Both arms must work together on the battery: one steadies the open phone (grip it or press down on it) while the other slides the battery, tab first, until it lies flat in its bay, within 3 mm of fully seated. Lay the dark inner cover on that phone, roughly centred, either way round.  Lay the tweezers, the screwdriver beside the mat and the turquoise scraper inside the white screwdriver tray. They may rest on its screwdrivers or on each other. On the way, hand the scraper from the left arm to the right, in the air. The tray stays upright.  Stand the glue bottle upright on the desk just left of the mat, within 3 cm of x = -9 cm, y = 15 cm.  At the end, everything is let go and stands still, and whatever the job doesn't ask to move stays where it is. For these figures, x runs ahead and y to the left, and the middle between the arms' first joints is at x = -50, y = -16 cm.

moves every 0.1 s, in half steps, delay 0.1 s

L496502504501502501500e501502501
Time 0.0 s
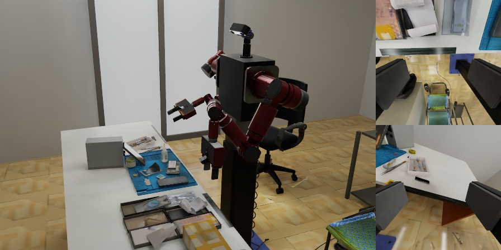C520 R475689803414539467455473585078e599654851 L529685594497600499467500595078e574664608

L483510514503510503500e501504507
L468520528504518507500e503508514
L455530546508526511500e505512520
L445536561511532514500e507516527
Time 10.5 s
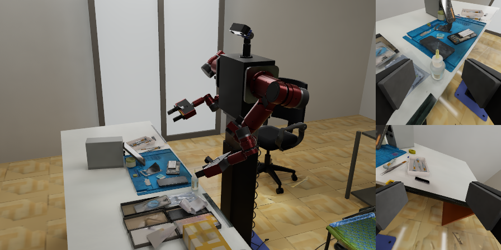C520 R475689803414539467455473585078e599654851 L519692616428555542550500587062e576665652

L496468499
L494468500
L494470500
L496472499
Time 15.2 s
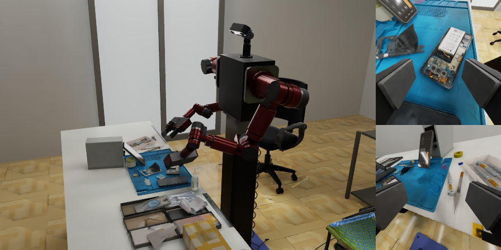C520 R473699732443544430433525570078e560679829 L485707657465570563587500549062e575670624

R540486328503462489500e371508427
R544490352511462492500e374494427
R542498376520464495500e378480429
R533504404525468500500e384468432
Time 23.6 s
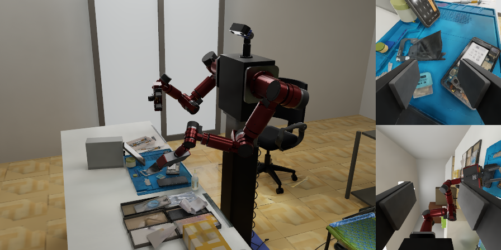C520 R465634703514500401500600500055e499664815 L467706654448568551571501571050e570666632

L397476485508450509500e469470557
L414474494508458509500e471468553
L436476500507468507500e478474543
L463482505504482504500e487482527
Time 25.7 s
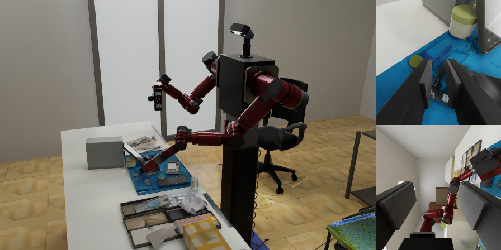C520 R465634703514500401500600500055e499664815 L445712654430563532541499591017e562659639

L500516497
L500514500
L500506500499500499491
L500502500499500499491
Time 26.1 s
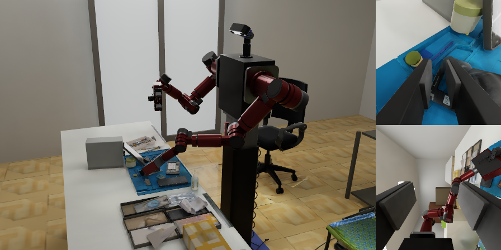C520 R465634703514500401500600500055e499664815 L445715653430564532541500591012e562659637

hold
hold
hold
L500490500500500500505
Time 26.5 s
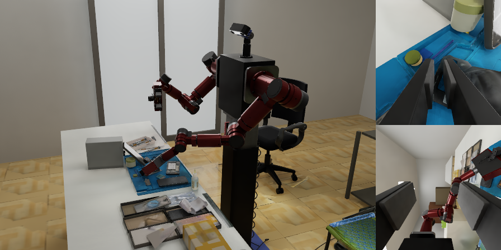C520 R465634703514500401500600500055e499664815 L445715653430564531541500591012e562659638

L500480500
L499474501
L499476501
L500476500e504506490
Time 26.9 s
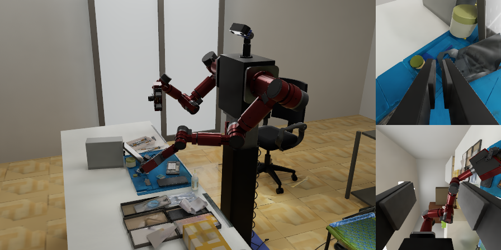C520 R465634703514500401500600500055e499664815 L445710653430564531541500591007e562660638

L500474500e503506489
L500500500
L500500500
L501496499
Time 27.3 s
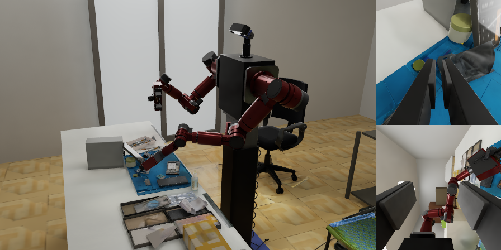C520 R465634703514500401500600500055e499664815 L445707653430564531541500591007e562660637

hold
hold
hold
L500500503500492497540
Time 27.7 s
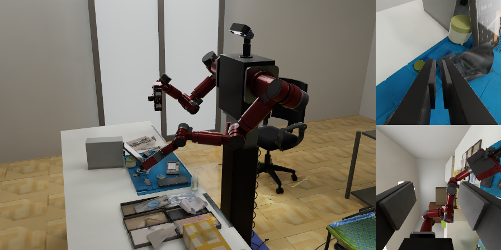C520 R465634703514500401500600500055e499664815 L445707653430564531541500591007e562660638

L500498503500484494540
L500498508500486494525
L500498508499490496505
L501498507499488496500
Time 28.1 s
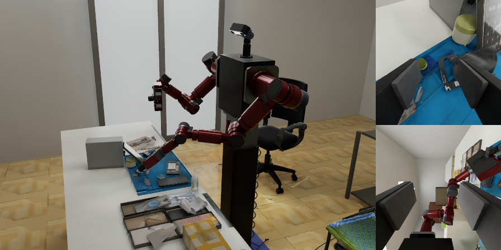C520 R465634703514500401500600500055e499664815 L445707654430567523531500595047e562660642

L501498507499486496500e503502506
L500498508499488496500e500502500
L500502503496488496500
L500500506499488496500
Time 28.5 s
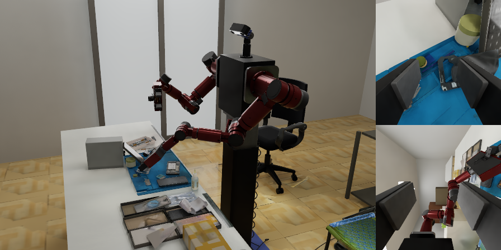C520 R465634703514500401500600500055e499664815 L445707654430570515521500598048e562659644

L500498508501490496500
L500498506500488497500e496498499
L500496506499486496500e494498494
L503500503497488494500
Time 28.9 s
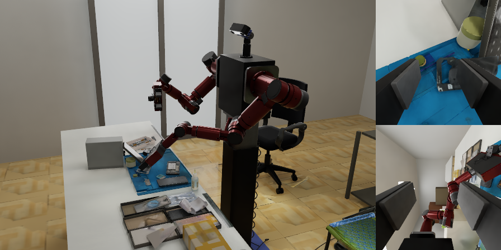C520 R465634703514500401500600500055e499664815 L445707655432572508511499599048e562658646

L499498504497492497500
L499498504
Le499502490
Le499502487
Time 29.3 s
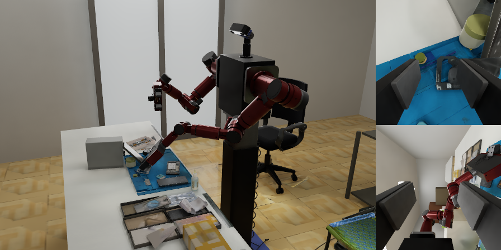C520 R465634703514500401500600500055e499664815 L445706656432573505508500600048e561657646

hold
hold
hold
hold
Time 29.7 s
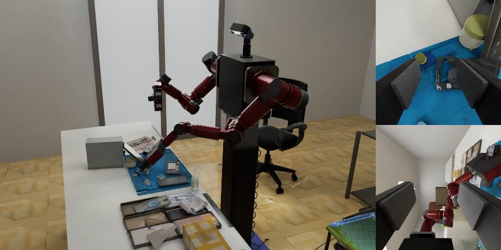C520 R465634703514500401500600500055e499664815 L445706656432573505508500600048e561658645

hold
hold
hold
L494506500501500501467
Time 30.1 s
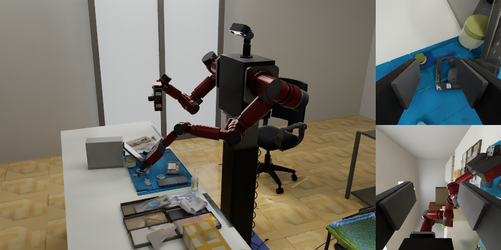C520 R465634703514500401500600500055e499664815 L445706656432573505508500600048e560657645

L492512500501500501467
L492516500500500500483
L492516500e488490479
L494516500e489494477
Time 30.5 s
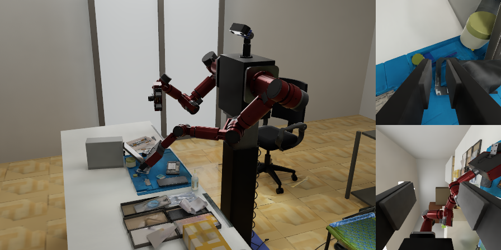C520 R465634703514500401500600500055e499664815 L443709657432573506507499600017e559656644

L496516496
L497516500
L499514499
L500514500
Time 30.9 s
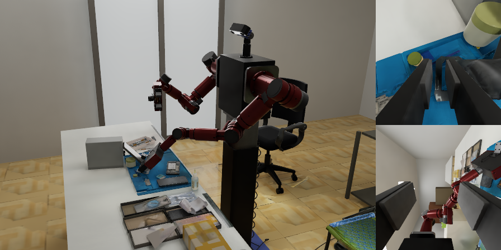C520 R465634703514500401500600500055e499664815 L443713656432573505508500600016e558655641

L500516500
L500510500e496498484
L500502500501502499492e496498484
L500500497499502499492
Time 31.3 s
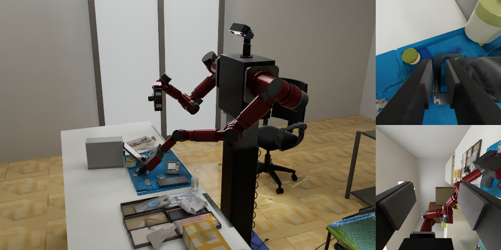C520 R465634703514500401500600500055e499664815 L443715656432573506508499600010e557655640

hold
hold
hold
hold
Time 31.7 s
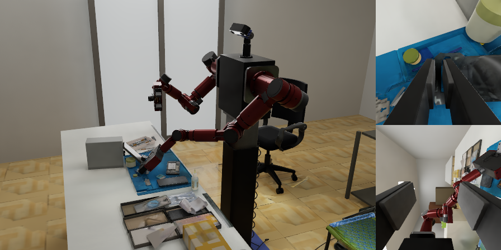C520 R465634703514500401500600500056e499664815 L443715656432573506508500600009e557655640

L500492500
L501482499
L500478500
L500478500
L500478500
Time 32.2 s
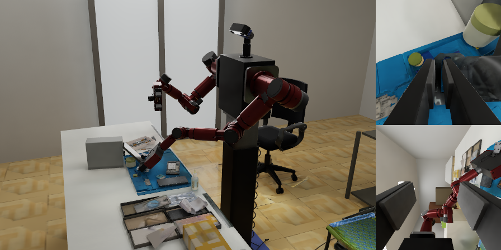C520 R465634703514500401500600500055e499664815 L443710656432573506508500600009e557655639

L500480500
L500488500e499500487
Le499500487
hold
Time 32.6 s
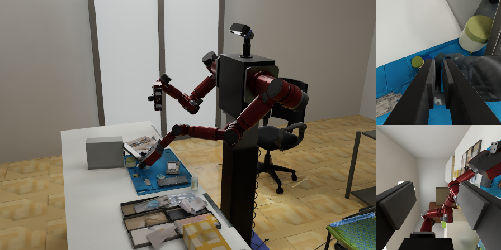C520 R465634703514500401500600500056e499664815 L443708656432573506508500600009e557655639

hold
hold
hold
hold
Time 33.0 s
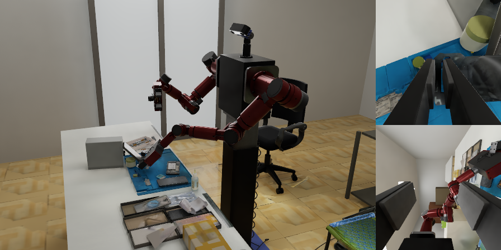C520 R465634703514500401500600500056e499664815 L443708656432573506508500600009e558656638

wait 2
L503500497e503506497
L513502493499498501500e511516492
L530504488496496501500e524530485
L547506488493494498500e536540479
L564506494494494497500e544546477
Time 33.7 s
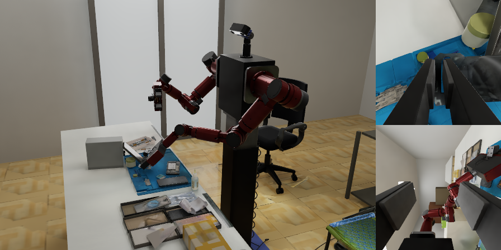C520 R465634703514500401500600500055e499664815 L448707654432573502505503600009e563661635

L579506504e553550474
L592508514500496497500e560550473
L600510520e560546476
L599510524503500494500e560540478
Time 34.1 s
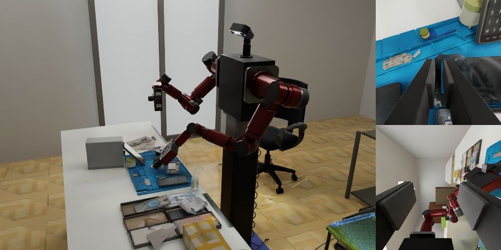C520 R465634703514500401500600500055e499664815 L467707656433574499502503600009e573670630

L593510524506500494500e553532483
L573506521504498496500e543524487
L545506512e524512493
L517502506e511506497
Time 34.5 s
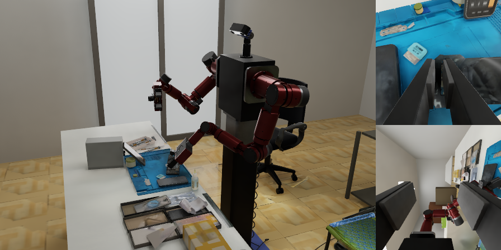C520 R465634703514500401500600500055e499664815 L481708660435576500501501600009e581675627

L504502501
hold
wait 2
L500508500
L500514500
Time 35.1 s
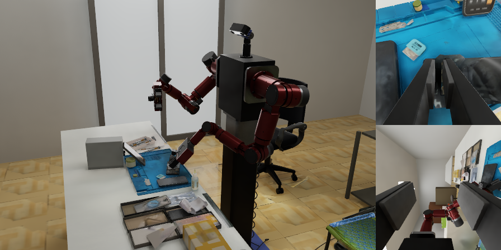C520 R465634703514500401500600500055e499664815 L482709661435576500501501600009e583676628

L501516499
L501516499e521510530
L501510499501500499505e519510531
L503506506504500499505
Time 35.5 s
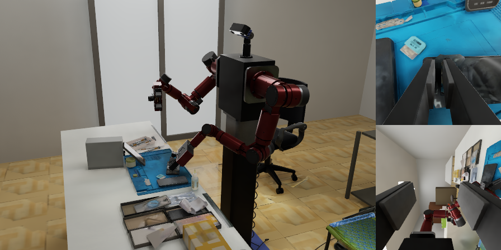C520 R465634703514500401500600500055e499664815 L482712660436577501501500600011e585677630

hold
hold
hold
hold
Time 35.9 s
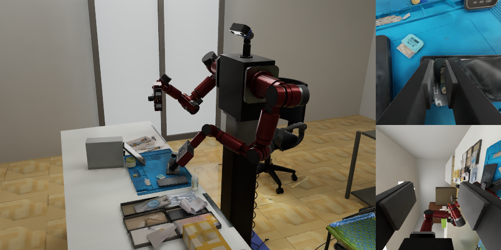C520 R465634703514500401500600500056e499664815 L482712661436577501501500600014e585677631

L500490500
L500480500
L499472501500500500538
L499470501500500500538e500500528
L497472500500500500521e502500531
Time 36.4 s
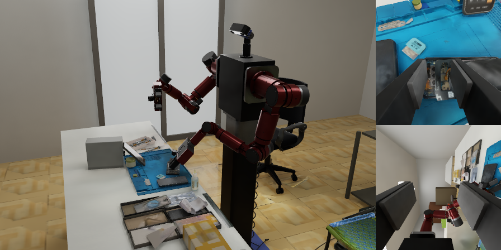C520 R465634703514500401500600500056e499664815 L482707660436577501502501600050e584677632

L500476503
L499486501
L499494501
hold
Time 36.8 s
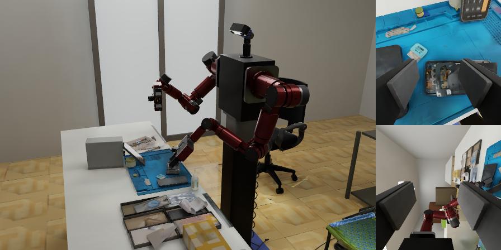C520 R465634703514500401500600500056e499664815 L482704660436577501501500600052e584677635

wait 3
L496502499497502500500e499500499
L487508490494506497500e487494498
L476514478489510491500e473486495
L465516467485514487500e459476495
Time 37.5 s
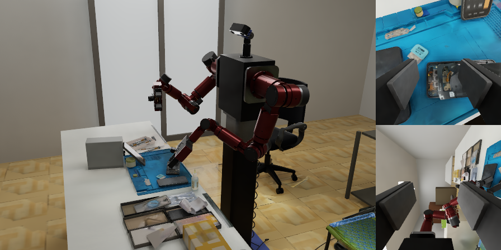C520 R465634703514500401500600500056e499664815 L480706658439579500506505600052e581675635

L458514460483518486500e449470493
L457514458483520483500e444462493
L457510461486522480500e439454495
L460504467492524480500e438448496
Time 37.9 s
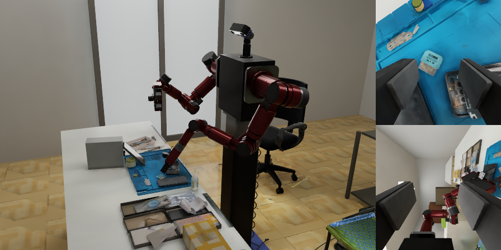C520 R465634703514500401500600500056e499664815 L472711650451587499524515596052e570667634

L465498475496528482500e441446496
L471494487500528483500e443442499
L476488498505528485500e448440501
L483482508509528486500e453442503
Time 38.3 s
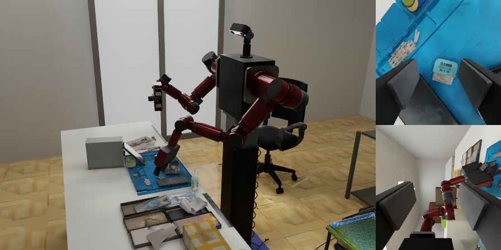C520 R465634703514500401500600500056e499664815 L466711647464593509546510588052e558657633

L488480517509524489500e462448504
L493480521509520492500e470456504
L494484517509516494500e480466502
L497488511506508497500e487480501
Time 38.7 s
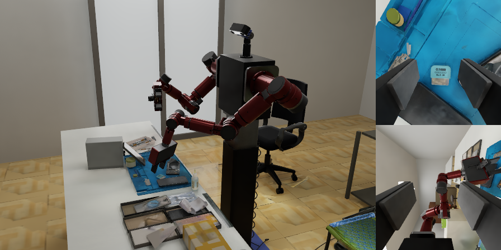C520 R465634703514500401500600500056e499664815 L465708651473594520561501580052e552648634

L499494504e497494500
hold
hold
hold
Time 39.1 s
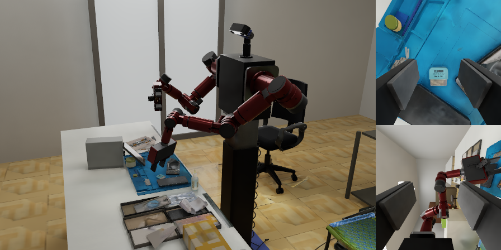C520 R465634703514500401500600500056e499664815 L465707651473594521561500579052e551646634

hold
L501508499
L504516496
L509522494
L509524494500502500500
L507524496
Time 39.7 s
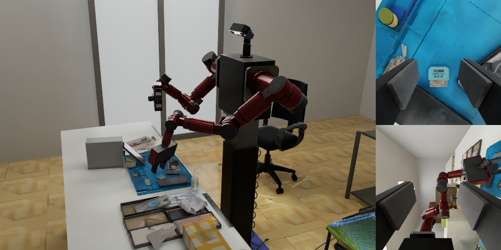C520 R465634703514500401500600500056e499664815 L466711651473594521562500579052e552648634

L506522494
L503514497
L501512499
L501514499
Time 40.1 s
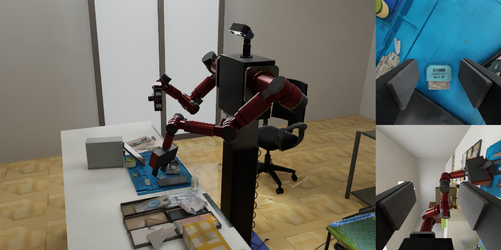C520 R465634703514500401500600500056e499664815 L466714650473594521562500579052e553649633

L501510499
L501510499
L501514499e502504490
L501510499e500502489
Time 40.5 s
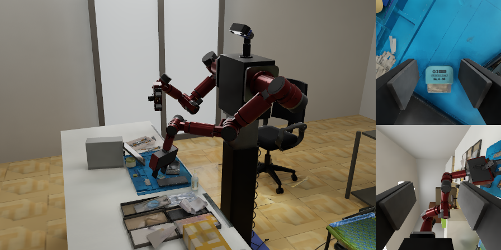C520 R465634703514500401500600500056e499664815 L466716650473594522562500578052e553649633

L503504497500500500460
L501500499500500500460
L500502500500500500463
L500502500500500500463
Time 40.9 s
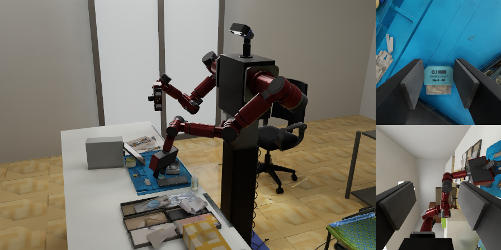C520 R465634703514500401500600500056e499664815 L466716650473594522562500578038e553650632

L501502499500500500463
L501494499
L501486499
L500482500
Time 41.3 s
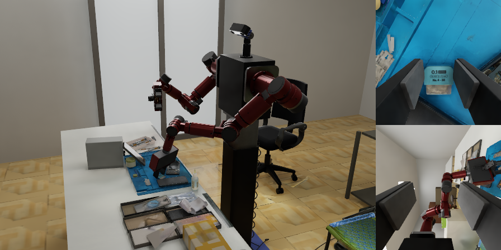C520 R465634703514500401500600500056e499664815 L466715650473594522562500578038e553650632

L500480500
L500480500
L499482501
L497490500
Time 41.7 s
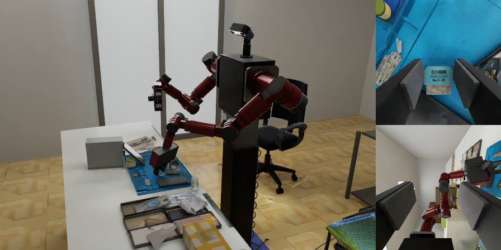C520 R465634703514500401500600500056e499664815 L467711650473594522562500578038e553650632

L499496499
hold
hold
hold
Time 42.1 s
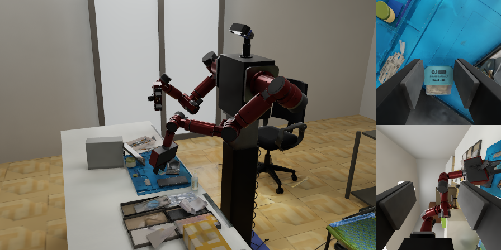C520 R465634703514500401500600500056e499664815 L466711650473594522562500578038e553650632

L498498507503498500490e499500501
L493490524511492503490e501504504
L485478545523484506490e506508506
L479464565534476506490e508514509
L475450577542470506490e511516512
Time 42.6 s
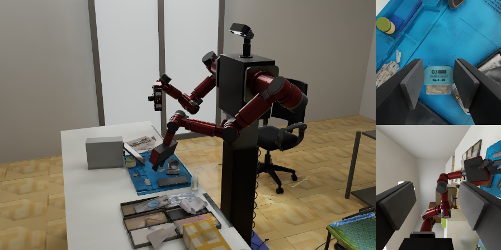C520 R465634703514500401500600500056e499664815 L463706659467588533552488584038e554651633

L474434586551466507490e515520513
L477418589559464504490e520524514
L482402587565464501490e521524516
L486388580571466498490e522524517
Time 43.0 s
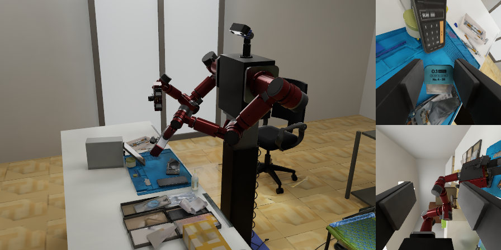C520 R465634703514500401500600500056e499664815 L458688678452567556529452583038e558656636

L492380569574470496490e522524517
L496374554574472493490e522522517
L502372540572476491490e522520517
L509376527568482490490e521518516
